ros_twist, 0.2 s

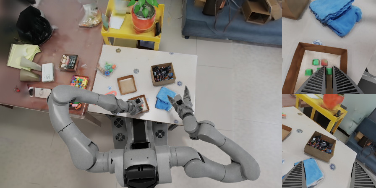R 378 -266 248, 79 0 -61, 30 -88 38, 119. L 346 -22 28, 17 -39 -91, -92 -39 0, 15. Camera 31 -15 1329, 31 -1 -95, -8 -100 -1

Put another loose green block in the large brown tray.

right_twist: {linear: {x: 0.000, y: 0.000, z: 0.000}, angular: {x: 0.00, y: 0.00, z: 0.00}}
right_gripper: {position: 0.120}
left_twist: {linear: {x: 0.000, y: 0.000, z: 0.000}, angular: {x: 0.00, y: 0.00, z: 0.00}}
left_gripper: {position: 0.022}
